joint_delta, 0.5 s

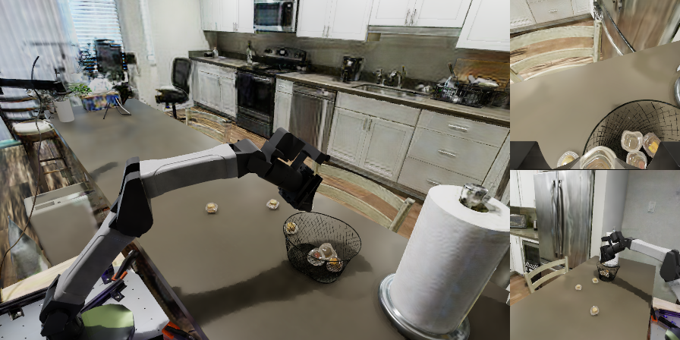R joints -19 132 137 -41 -3 0, 575 -192 150, 78 -21 -59, -29 -96 -3, 36. Camera 74 -534 578, 59 65 -48, 75 -66 3

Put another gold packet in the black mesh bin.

R459533498577579613498
